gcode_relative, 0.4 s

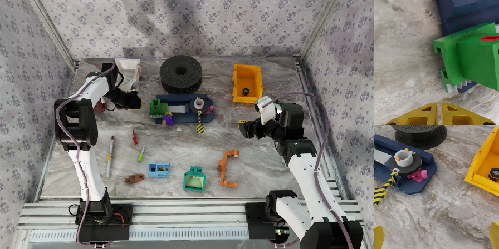R 294 -229 189, 74 42 -53, 49 -87 -1, 80. L 424 207 71, 11 -54 -84, -24 -83 51, 0. Camera -161 -6 947, 49 1 -87, -1 -100 -1

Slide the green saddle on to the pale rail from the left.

T1 G91 G1 X0.0 Y0.0 Z0.0 A0.0 B0.0 C0.0 S80.3
T2 G91 G1 X0.6 Y6.7 Z-16.1 A-4.3 B-2.0 C-2.0 S0.0
